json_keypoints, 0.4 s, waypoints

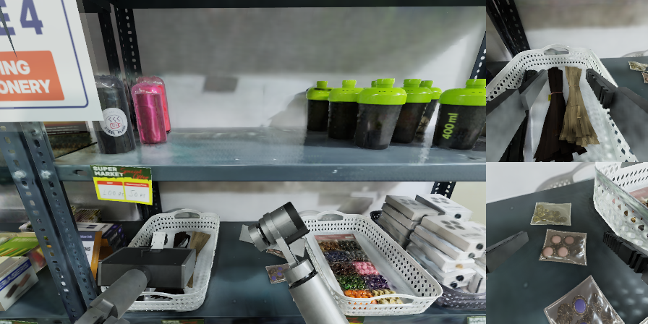R 682 -115 47, 71 -29 -64, -37 -93 0, 92. L 582 183 133, 93 -3 -36, -3 -100 0, 47. Base. Camera 129 0 516, 94 0 -33, 0 -100 -1
{"right": {"points": [597.1, -80.4, 124.3, 703.1, -62.6, 46.9, 661.8, -166.7, 47.5]}, "left": {"points": [469.7, 186.6, 176.0, 580.7, 149.5, 133.0, 582.9, 216.9, 133.4]}, "base": [0.0, 0.0, 0.000]}

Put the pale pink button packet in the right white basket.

{"right": {"points": [602.6, -84.1, 121.5, 708.5, -66.0, 44.1, 666.4, -169.8, 43.3]}, "left": {"points": [469.7, 186.6, 176.1, 580.6, 149.1, 133.2, 582.9, 217.1, 133.5]}}
